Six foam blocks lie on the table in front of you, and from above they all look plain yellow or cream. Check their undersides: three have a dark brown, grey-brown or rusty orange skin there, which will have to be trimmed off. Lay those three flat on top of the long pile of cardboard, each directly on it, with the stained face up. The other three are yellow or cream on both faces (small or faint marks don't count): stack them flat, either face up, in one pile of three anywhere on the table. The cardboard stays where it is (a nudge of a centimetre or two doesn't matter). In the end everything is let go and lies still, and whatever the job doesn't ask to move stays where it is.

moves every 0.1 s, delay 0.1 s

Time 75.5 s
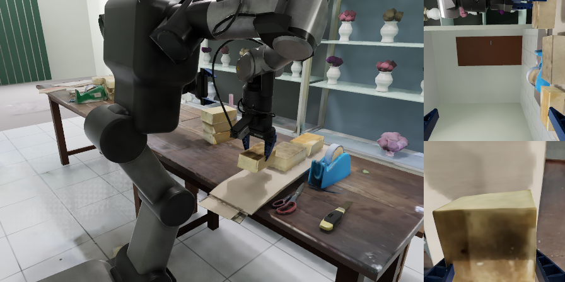C521 R532600474505599509427498568066e540498411 L500562565557499418500600499100e404535596

R496526494
R499518498
R499512498
R500505499
R500502499
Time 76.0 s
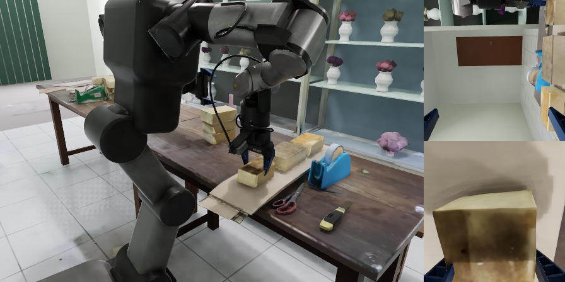C521 R531610472506600506427500568066e540506412 L500562565557499418500600500100e404535596

hold
hold
R500501499500500500536
R500500499500500500536
R500500499500500500523
R500499499500500500505
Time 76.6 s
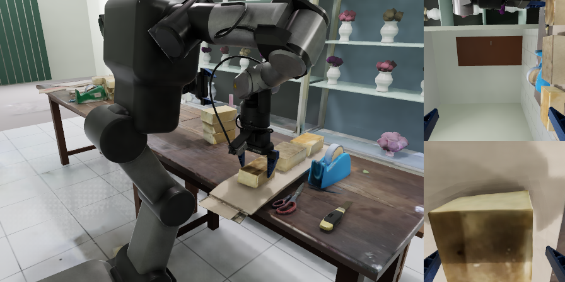C521 R531610472506600507427500568098e540505411 L500562565557499418500600500100e404535596

R500487500
R500474500
R503460502
R503452502
R504456503
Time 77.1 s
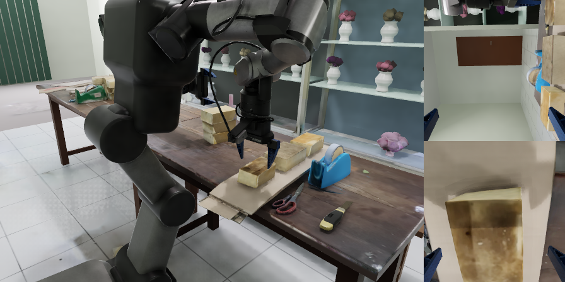C521 R530599471504600506427499569100e539498410 L500562565557499418500600500100e404535596

R504464503
R503481502
R504493503501500497500
hold
hold
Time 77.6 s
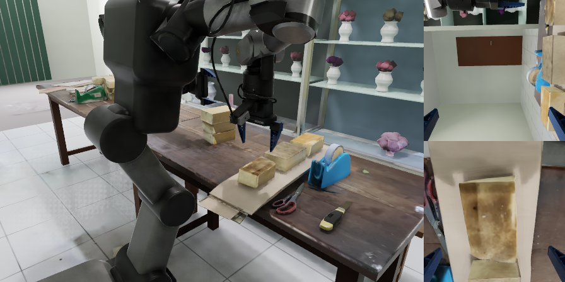C521 R531588471504600506427499568100e537489408 L500562565557499418500600500100e404535596

hold
hold
hold
hold
hold
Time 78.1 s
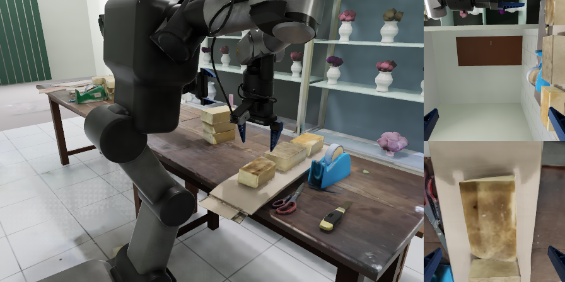C521 R531588472504600506427499568100e537489408 L500562565557499418500600500100e404535596

hold
hold
hold
hold
hold
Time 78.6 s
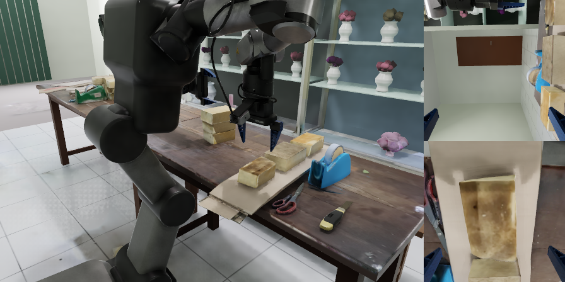C521 R531588472504600506427499568100e537489408 L500562565557499418500600500100e404535596

done
